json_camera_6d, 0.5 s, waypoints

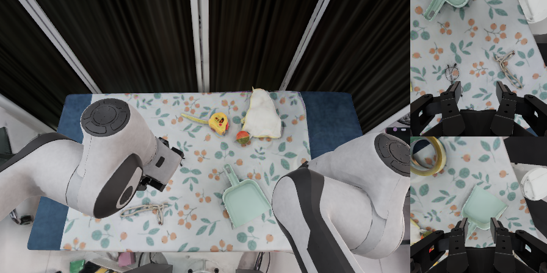R 210 145 645, -18 37 91, -47 78 -41, 34. L -129 93 662, 4 37 93, -49 82 -31, 52. Camera 876, -4 -38 -92
{"right": {"position": [0.210, 0.145, 0.645], "rotation": [0.863, 0.504, -0.040, -0.475, 0.779, -0.409], "gripper": 0.034}, "left": {"position": [-0.129, 0.093, 0.662], "rotation": [0.873, 0.438, -0.215, -0.486, 0.818, -0.307], "gripper": 0.052}}

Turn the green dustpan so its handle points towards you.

{"right": {"position": [0.204, 0.172, 0.758], "rotation": [0.502, 0.863, 0.056, -0.804, 0.489, -0.339], "gripper": 0.034}, "left": {"position": [0.036, 0.094, 0.765], "rotation": [0.561, 0.757, -0.336, -0.827, 0.530, -0.188], "gripper": 0.052}}
